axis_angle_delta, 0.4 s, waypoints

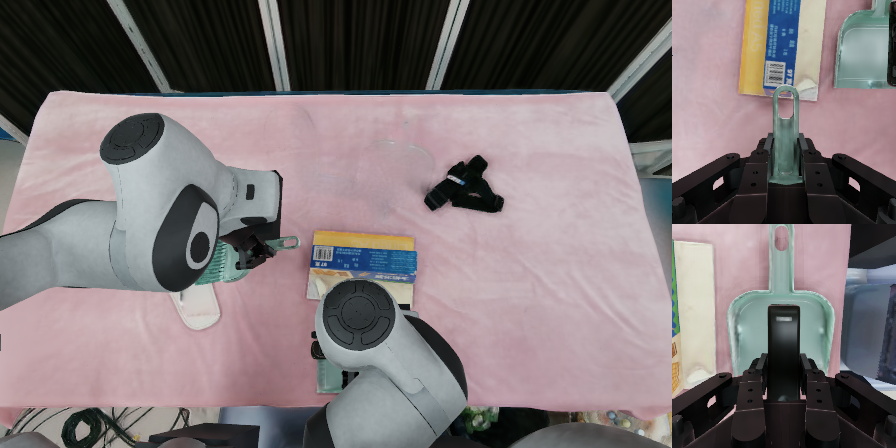R 224 -31 106, -1 0 -100, -100 -3 1, 26. L 382 114 169, 1 -25 -97, -100 -5 0, 18. Camera 158 -19 834, 37 3 -93, 5 -100 -1

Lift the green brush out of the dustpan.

right position: 0.0 0.5 -0.2; rotation: -0.56 -0.46 -0.69 0.5; gripper: 0.0
left position: -0.1 0.0 -0.2; rotation: 0.55 0.19 0.82 0.3; gripper: 0.0
